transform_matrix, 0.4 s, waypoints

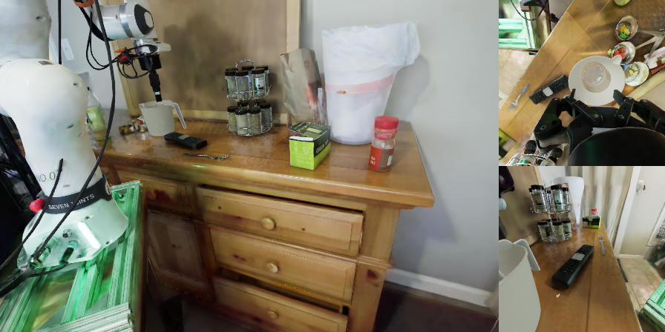R 198 514 138, -1 -2 -100, -2 100 -2, 87. Camera 227 -579 348, 25 85 -46, 94 -32 -8
matrix: -1.000 -0.020 -0.006 0.198 -0.020 1.000 -0.019 0.514 0.006 -0.019 -1.000 0.138; gripper: 0.087

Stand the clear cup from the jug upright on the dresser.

matrix: -1.000 -0.021 -0.001 0.199 -0.021 1.000 -0.004 0.522 0.001 -0.004 -1.000 0.121
